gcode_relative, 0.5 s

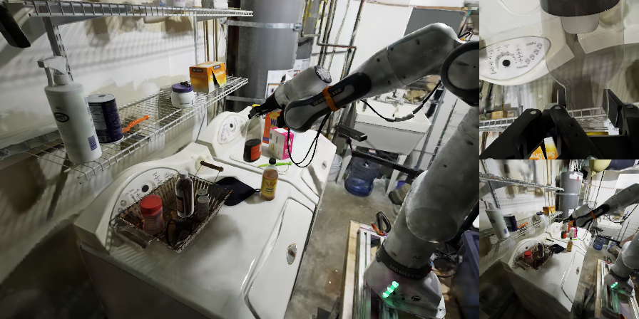R 598 -252 325, 72 -29 -63, 40 92 3, 39. Camera 267 661 686, 33 -79 -51, -91 -42 5

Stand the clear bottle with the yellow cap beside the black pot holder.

G91 G1 X-12.2 Y-2.4 Z-88.1 A0.0 B0.1 C-0.7 S0.0
